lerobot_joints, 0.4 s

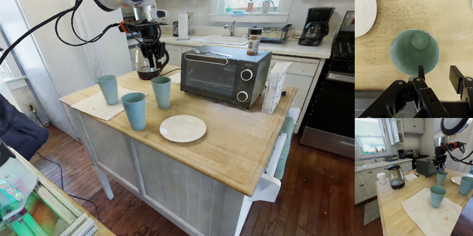R joints -6 17 5 -110 -12 125 15, 609 -35 184, -1 -12 -99, 14 98 -12, 41. Camera 7 -549 404, 70 48 -53, 54 -84 -4
{"j1.pos": -5.9, "j2.pos": 17.3, "j3.pos": 5.2, "j4.pos": -109.7, "j5.pos": -11.9, "j6.pos": 125.2, "j7.pos": 15.0, "grip.pos": 46}

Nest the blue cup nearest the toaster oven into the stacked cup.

{"j1.pos": -5.9, "j2.pos": 17.0, "j3.pos": 5.2, "j4.pos": -110.2, "j5.pos": -11.9, "j6.pos": 125.4, "j7.pos": 15.1, "grip.pos": 45}
